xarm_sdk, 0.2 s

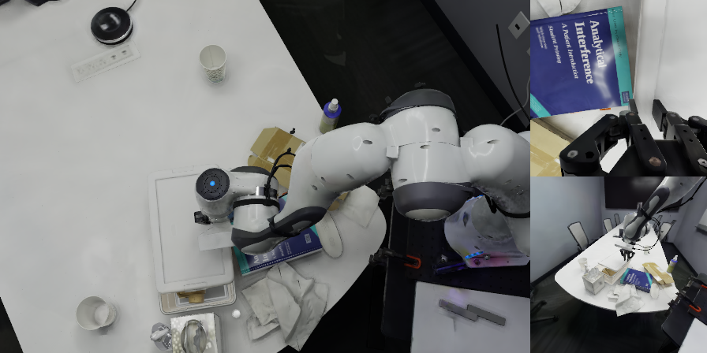R 640 66 157, 1 0 -100, 96 29 1, 26. Camera 486 355 1483, 5 -31 -95, -99 -15 0
arm.set_servo_cartesian([640.5, 66.4, 156.7, 179.3, 0.3, 107.0])
arm.set_gripper_position(253)

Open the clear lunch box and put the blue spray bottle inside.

arm.set_servo_cartesian([650.7, 30.6, 170.2, 179.9, 0.1, 107.5])
arm.set_gripper_position(3)
